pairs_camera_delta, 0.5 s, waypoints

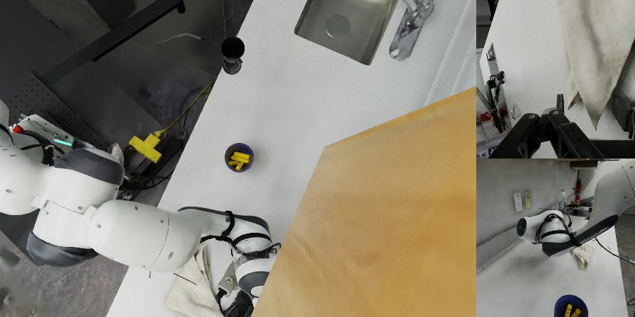R -42 453 898, -57 66 49, 39 -31 87, 55. Camera 966, 0 -7 -100

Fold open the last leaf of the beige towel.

position x=-16 y=-19 z=-42 rotation rx=-23.2 ry=+4.5 rz=+4.6 grip=+1
